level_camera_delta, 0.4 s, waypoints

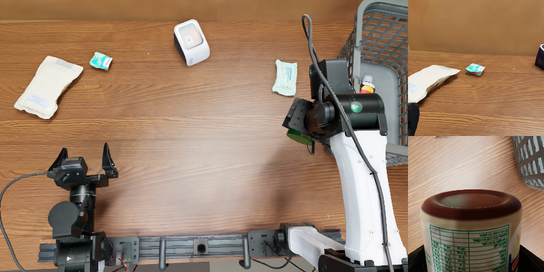R 264 648 232, 15 96 25, 89 -2 -46, 66. L -270 712 182, -10 9 99, 99 -3 11, 98. Camera 903, 3 95 30, 100 -3 0

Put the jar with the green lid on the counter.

R490647489479472499489 L500500500500500500500
